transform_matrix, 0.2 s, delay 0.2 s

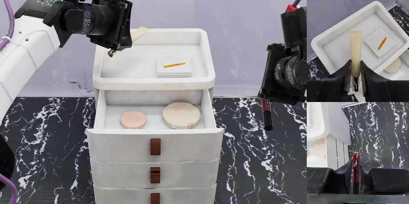R 394 -225 279, 81 3 -58, -9 -98 -18, 15. L 528 61 327, 75 -52 -42, -58 -82 -2, 20. Camera -241 5 737, 80 -1 -60, 0 -100 1
right matrix: 0.575 -0.094 0.813 0.394 -0.204 -0.978 0.031 -0.225 0.792 -0.183 -0.582 0.279; gripper: 0.015
left matrix: 0.332 -0.578 0.745 0.528 -0.253 -0.816 -0.520 0.061 0.908 -0.016 -0.418 0.327; gripper: 0.020

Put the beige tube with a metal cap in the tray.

right matrix: 0.575 -0.094 0.813 0.394 -0.204 -0.979 0.030 -0.225 0.792 -0.183 -0.582 0.279; gripper: 0.008
left matrix: 0.440 -0.496 0.748 0.558 -0.245 -0.868 -0.432 0.052 0.864 0.007 -0.503 0.272; gripper: 0.004
